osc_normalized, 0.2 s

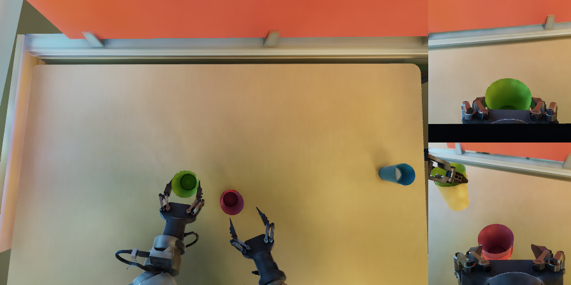R 441 -25 148, 71 28 -65, 37 -93 0, 88. L 544 147 199, 76 -9 -64, -12 -99 0, 75. Camera 588 62 808, 11 1 -99, 1 -100 -1

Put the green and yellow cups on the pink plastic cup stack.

[-0.004, -0.055, 0.012, -0.001, 0.000, -0.020, -0.99, -0.029, -0.064, 0.033, 0.000, -0.005, -0.032, 0.22]
